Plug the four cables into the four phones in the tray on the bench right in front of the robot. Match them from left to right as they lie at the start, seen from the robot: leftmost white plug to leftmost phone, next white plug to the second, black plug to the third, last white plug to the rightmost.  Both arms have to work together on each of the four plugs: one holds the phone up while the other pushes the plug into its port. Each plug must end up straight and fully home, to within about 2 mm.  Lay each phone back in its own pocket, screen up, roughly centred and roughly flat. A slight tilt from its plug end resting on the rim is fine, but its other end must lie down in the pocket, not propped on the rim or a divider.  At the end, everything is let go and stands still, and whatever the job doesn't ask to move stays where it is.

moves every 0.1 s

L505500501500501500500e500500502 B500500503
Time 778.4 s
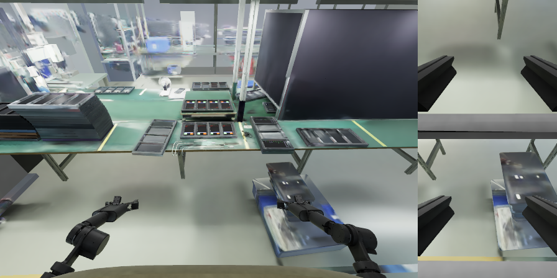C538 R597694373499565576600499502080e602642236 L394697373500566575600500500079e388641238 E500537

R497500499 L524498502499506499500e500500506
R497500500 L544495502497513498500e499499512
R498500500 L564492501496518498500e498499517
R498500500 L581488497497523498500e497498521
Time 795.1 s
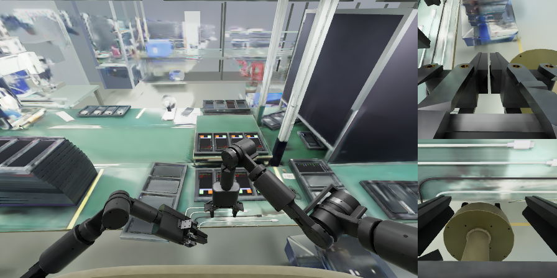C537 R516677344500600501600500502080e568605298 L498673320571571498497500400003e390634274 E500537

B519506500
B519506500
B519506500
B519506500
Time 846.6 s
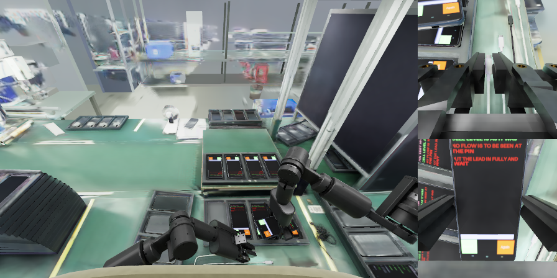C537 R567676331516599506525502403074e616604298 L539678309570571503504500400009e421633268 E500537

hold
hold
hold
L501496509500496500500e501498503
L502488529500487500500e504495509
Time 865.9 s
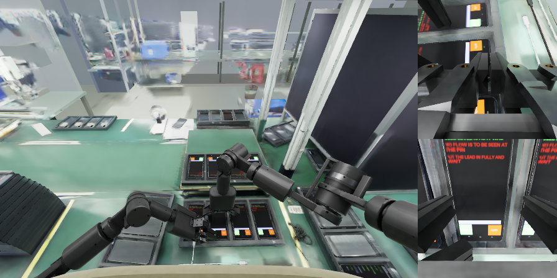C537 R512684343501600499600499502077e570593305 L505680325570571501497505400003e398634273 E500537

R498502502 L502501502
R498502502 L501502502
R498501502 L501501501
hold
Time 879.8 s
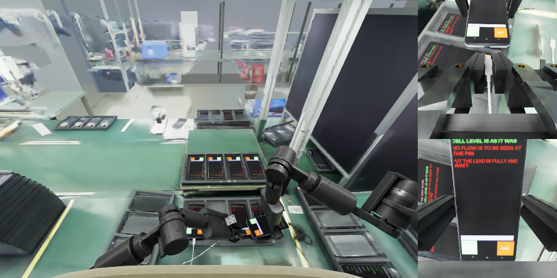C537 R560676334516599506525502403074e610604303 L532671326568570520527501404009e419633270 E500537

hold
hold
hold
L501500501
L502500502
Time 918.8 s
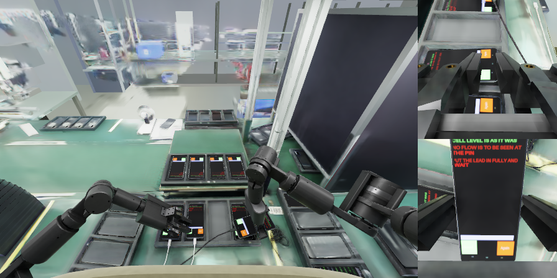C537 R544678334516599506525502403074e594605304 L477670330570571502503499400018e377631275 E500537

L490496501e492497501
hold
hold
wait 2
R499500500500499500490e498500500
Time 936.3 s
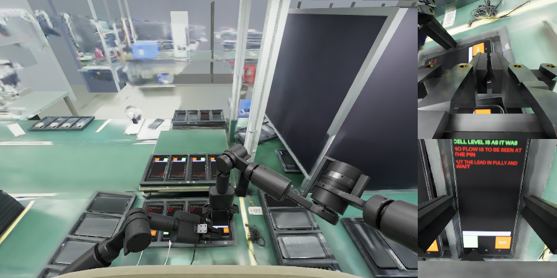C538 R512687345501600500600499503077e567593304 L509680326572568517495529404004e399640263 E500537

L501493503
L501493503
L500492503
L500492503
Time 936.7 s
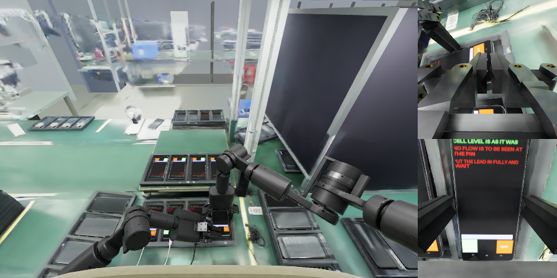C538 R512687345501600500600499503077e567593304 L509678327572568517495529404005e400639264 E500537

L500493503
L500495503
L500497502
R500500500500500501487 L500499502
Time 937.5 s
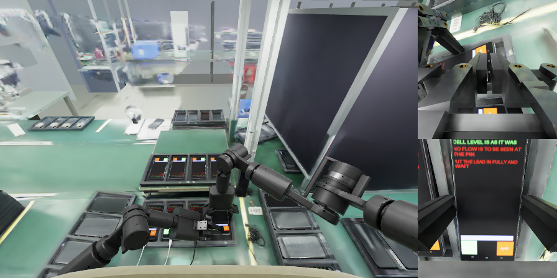C538 R511686345500600501600500502074e568594304 L509675327572567518496530405005e400639264 E500537

R500500500500500500492 L500500496
R500499499 L500499496
L501498496
R500495499504500500490 L499494494496500501512
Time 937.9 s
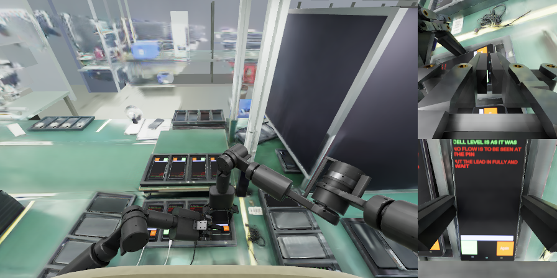C538 R511686345499600502600501502074e569594304 L509674326572567518496530405006e400639264 E500537

R500491499508500500490 L496490493492499501512
R501491500509499500490 L496487494491500500510
R501491500509500500490 L496488493491500499500
R501494499506500500490 L497492496494500499500
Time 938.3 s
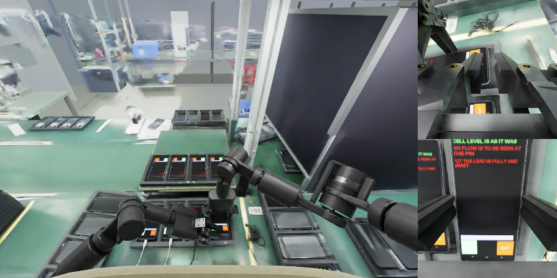C538 R510682345499599514600501502074e575598304 L507670323572569510496518402015e401638268 E500537

R501498499 L499497498e497498506
Le497499504
hold
hold
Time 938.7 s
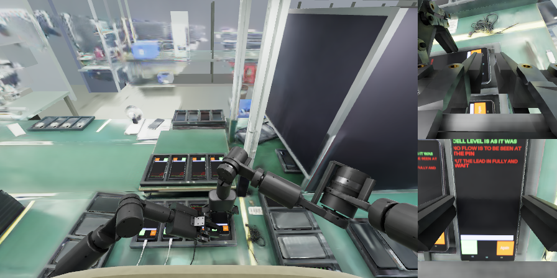C538 R510682345499599515600501502074e576598304 L507669323572569509497517401015e400637269 E500537

hold
R502499500500501500490e501500500
R506498498500506500490e504501501
R511497495500511500490e509502501
R516496492500514500490e513504501
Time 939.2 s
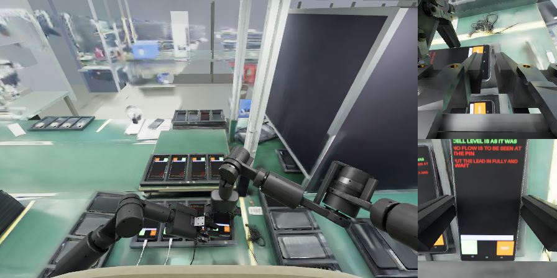C538 R514681344501599515599501490074e578599304 L507669323572569509497517401015e400637269 E500537

R521496490500517500490e517505501
R524495488500519500490e519504501
R526495487500520500490e519504501
R526495487501520499490e519504500
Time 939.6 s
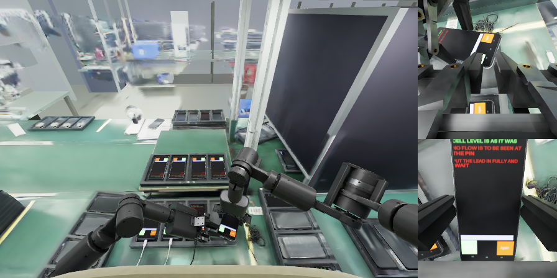C538 R524679339505599515592501460074e586601305 L507669323572569509497517401015e400637269 E500537

R525496488501518499490e517503500
R522496489501515499490e516503500
R518497491501511499490e512502500
R510498494500506500490e508502500
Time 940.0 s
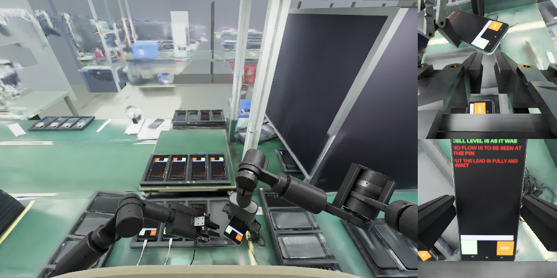C538 R532677334509599515582501443074e591602305 L507669323572569509497517401015e400637269 E500537

R504500498e504501500
hold
hold
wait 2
L502506491499500501500e502503493
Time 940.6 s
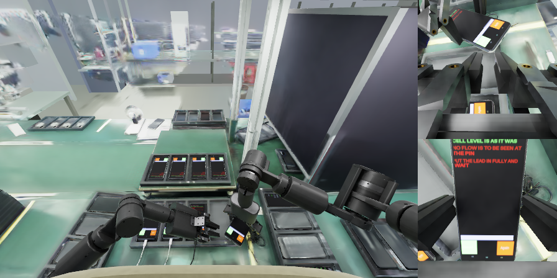C538 R533678334509599514582501442074e592602305 L507669323572569509497517401015e400638267 E500537

L505519469495498501500e504509476
L510529444491497501500e505515457
L512531431489496501500e507515447
L512523435490496500500e507511449
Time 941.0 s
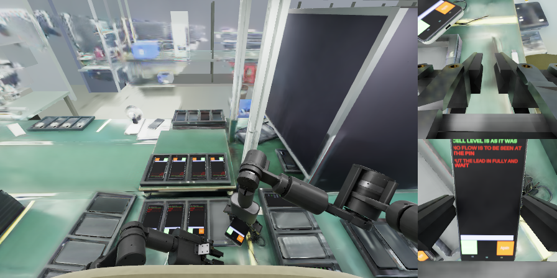C538 R533678334509599514582501442074e592602305 L511680300570571503501504400015e402642253 E500537

L508513456493498500500e505506465
L503505482e502502486
L501500497
hold
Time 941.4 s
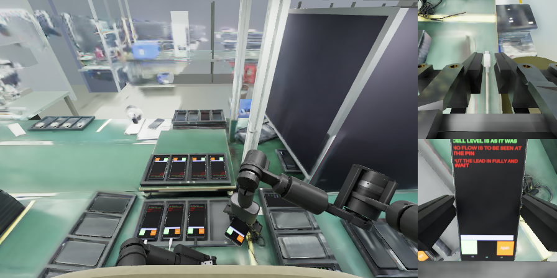C538 R533678334509599514582501442074e592602305 L513683291570571500502499400015e403644245 E500537

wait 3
L503501500e502500498
L509501500e508500498
L510501499e509500498
L505500499e505500498
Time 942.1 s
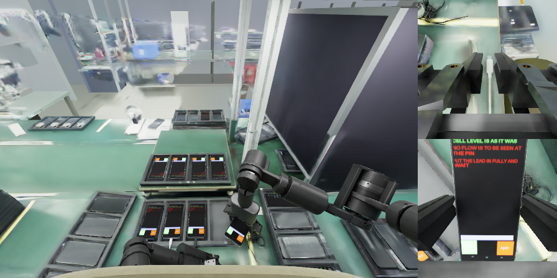C538 R533678334509599514582501442074e592602305 L515682292571571501503499400015e406644245 E500537

hold
hold
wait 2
R500499500500504500490 L500501500
R500499500500507500490 L501502499
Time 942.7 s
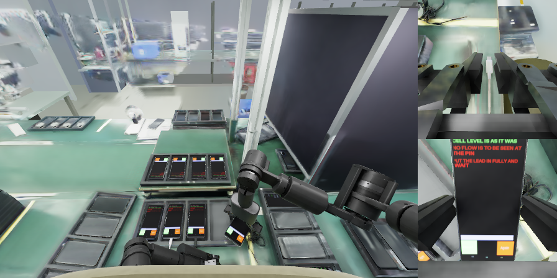C538 R533677334509599514579501439074e592602304 L515683292570571501502499400015e406644245 E500537

R500500500500508500490 L501503498
R500500500500508500490 L500504499501501500500
R500500500500506500490 L500503499
R500500500500507500490 L501502499e504500494
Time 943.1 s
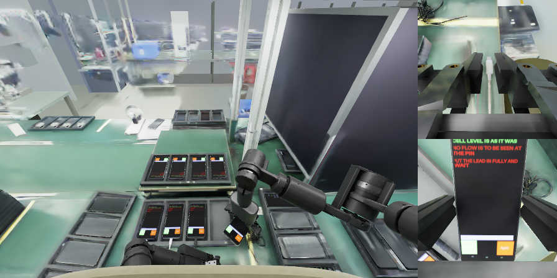C538 R533677334511599513573501432074e591602304 L516683292571571502502500400015e406644244 E500537

R500500500500509500490 L502503499e505500494
R500500500500510500490 L502503499
R500500500500508500490 L501503499
R500500500500512500490
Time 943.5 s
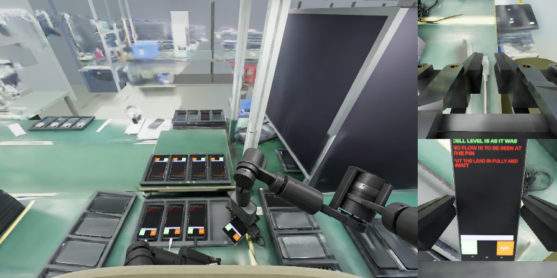C538 R533677334512599511564501423074e589603304 L516685291571571501501500400015e407644243 E500537

R500499500500517500490
R500499499500518500490
R500500499500518500490
R500500500500517499490
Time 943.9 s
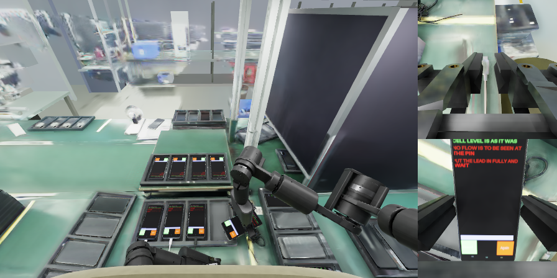C538 R534677333515599508540501408074e586604303 L516685291571571501501500400015e407644243 E500537

R500500500500517499490
R499500500500510500490
hold
hold
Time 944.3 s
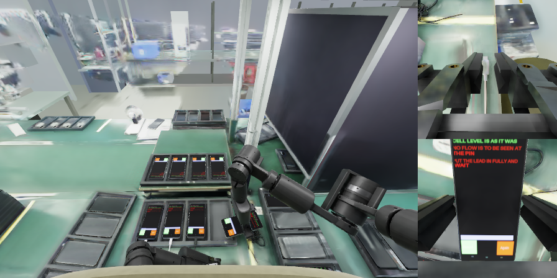C538 R533677333516599506525501403074e583604302 L516685291571571501501500400015e407644243 E500537

hold
L500501501
L501502503
L501503504
L501504503
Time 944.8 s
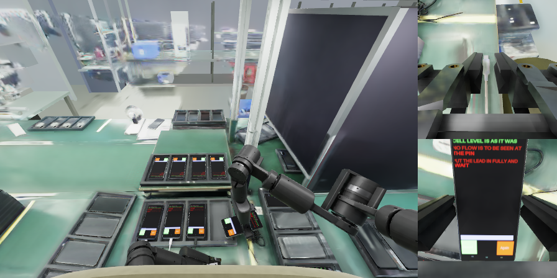C538 R533677333516599506525501403074e583604302 L517686291571571501501500400015e407644243 E500537

L499505501
L497506499
L498505499500501500491
L499502500500501500491
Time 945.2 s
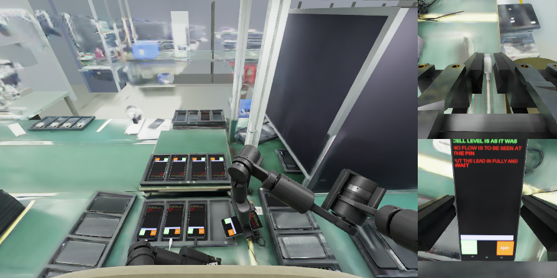C538 R533677333516599506526501403074e583604302 L517687292571570501501500400011e407644243 E500537

L499501500500500500494
hold
L500495500
L501488500
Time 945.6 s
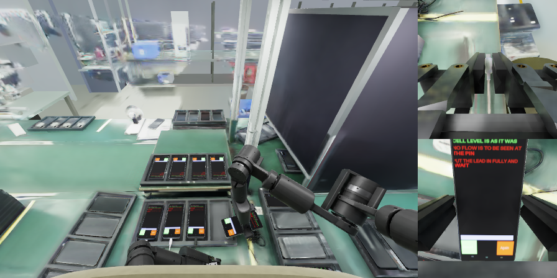C538 R533677333516599506526501403074e583604302 L517687292571570501500500400009e407644243 E500537

L501486501
L502486501
L502486501
L501488500
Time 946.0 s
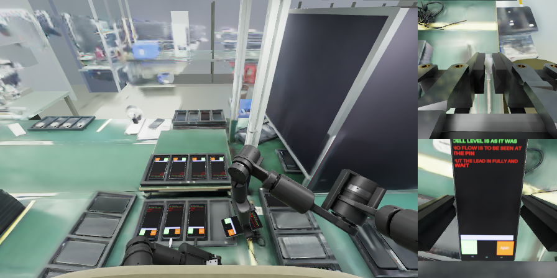C538 R533677333516599506526501403074e583604302 L517681292571571501501500400009e409643245 E500537

L500494500
hold
hold
hold
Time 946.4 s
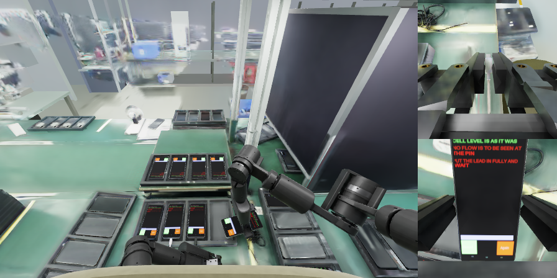C538 R533677333516599506526501403074e583604302 L517680292571571501501500400009e408643246 E500537

L494498521500495500500e496499511
L479491566499485501500e488495534
L466481599500479500500e482490551
L471478584502483499500e484490542
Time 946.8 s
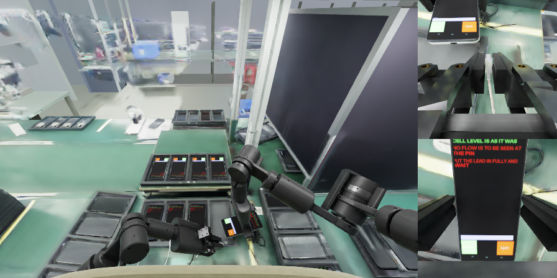C538 R533677333516599506526501403074e583604302 L509676315569571513519499402009e405641257 E500537

L487488538501492499500e493495519
L498497507
hold
hold
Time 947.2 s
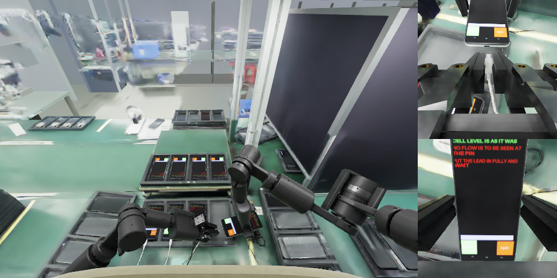C538 R533677333516599506526501403074e583604302 L506672326569570519527500404009e403640262 E500537

hold
L501500501501501501500
L503500501
L503500501
L502499502
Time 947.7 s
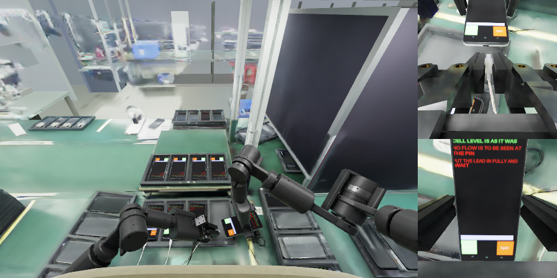C538 R533677333516599506526501403073e583604302 L506673326568571519526500404009e403640262 E500537

L503499502501501500500
L504500502e496498507
L503500502501501500500e495498507
hold
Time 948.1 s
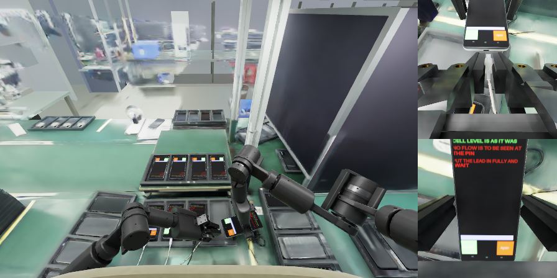C538 R533677333516599506526501403073e583604302 L508672326569570518525500403009e403639264 E500537

hold
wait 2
L501500501
L503499502
L504499502
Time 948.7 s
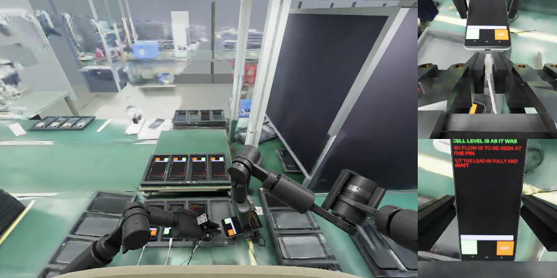C538 R533677333516599506526501403073e583604302 L508673327568571518525501403009e403639265 E500537

L502499501
L502500501
L504500502
L504500502
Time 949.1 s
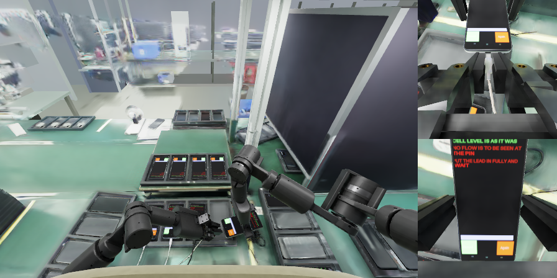C538 R533677333516599506526501403073e583604302 L509673327568571518525501403009e404639265 E500537

L504500502
L502500501
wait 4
L502500500
L504501501
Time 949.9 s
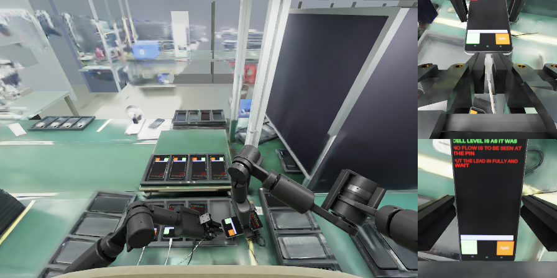C538 R534678333516598505526501403073e583604302 L510673327568571518525501403009e405639266 E500537

L504500501
L504499501
L502499501
L502499501
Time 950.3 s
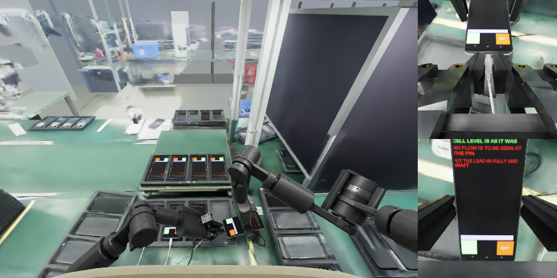C538 R535678333518598505525501403073e583604302 L511673328568571518525501403009e406638266 E500537

L504500501
L505500501e499498505
L505499501e498498506
L502499501
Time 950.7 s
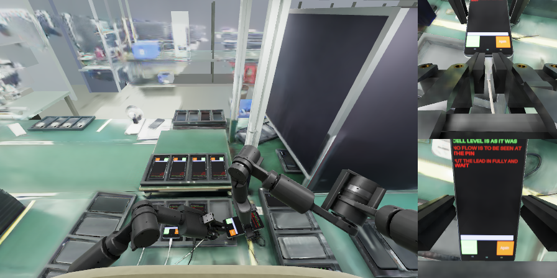C538 R535678334518598505525500403073e583604302 L513673328568571518525501403009e406638268 E500537

hold
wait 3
L498499500
L495500499
L494501499
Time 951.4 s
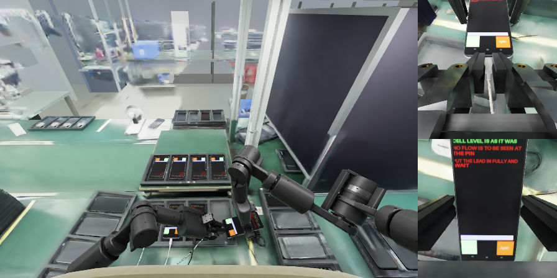C538 R534678333517598505525501403073e583604302 L512673328568571518525501403009e405638268 E500537

L497500499500500500511
L499500500500501500511
L500500500501501500509
hold
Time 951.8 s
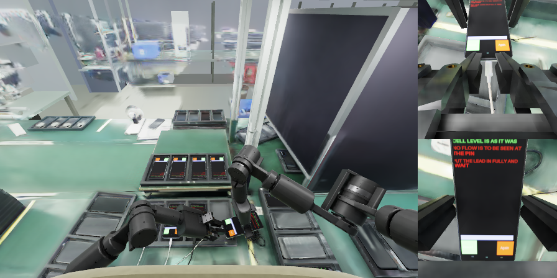C538 R534678333517598505526500403073e583604302 L512672328569570518524502403018e405638268 E500537

hold
hold
hold
L499494499
L497488499
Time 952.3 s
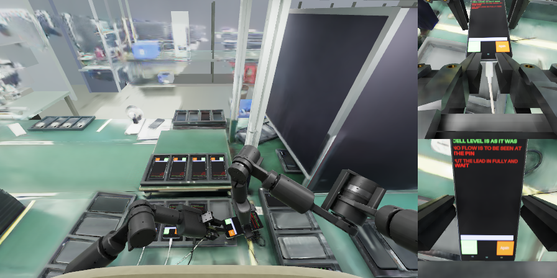C538 R534678333517598505526500403073e583604302 L512670328569570519524502403018e405638268 E500537

L497487500
L498488500
L499494500
hold
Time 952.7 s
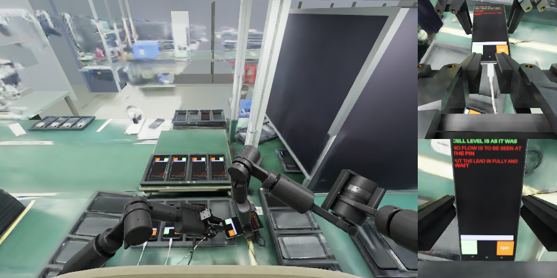C538 R534678333517598505526500403073e583604302 L511667328569570519524502403018e404637269 E500537

hold
hold
L495502499499501501500e497500501
L482508499498503502500e487499504
L468514500498506502500e474497506
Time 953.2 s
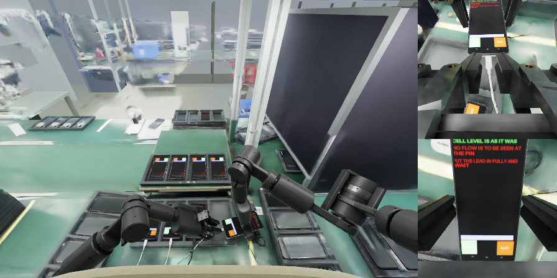C538 R534678333517598505526500403073e583604302 L508668327569571516522501402018e403637270 E500537

L456515501498509502500e464495508
L450509502498509501500e459492509
L450501503498509500500e459489508
L455494504499508498500e463488507
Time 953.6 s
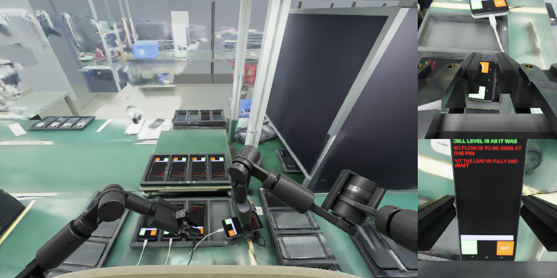C538 R534678333517598505526500403073e583604302 L489672328569572505508499400018e387634273 E500537

L465490504501506497500e469490504
L479493502501503499500e481493502
L492497501e493497502
L498500500
